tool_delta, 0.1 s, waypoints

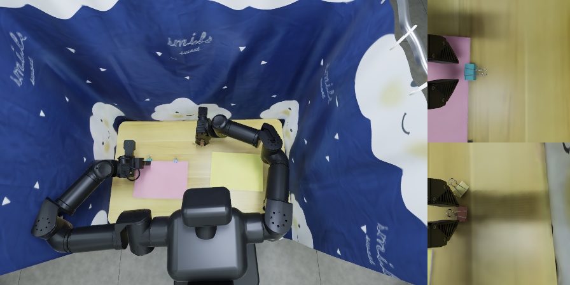R -84 1238 380, -11 99 -6, 99 10 -4, 20. L -396 1198 253, 0 98 21, 100 0 0, 24. Camera 1273, -1 96 29, 100 1 0

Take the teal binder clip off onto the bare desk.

R497497464499499500501 L500500500500501501498
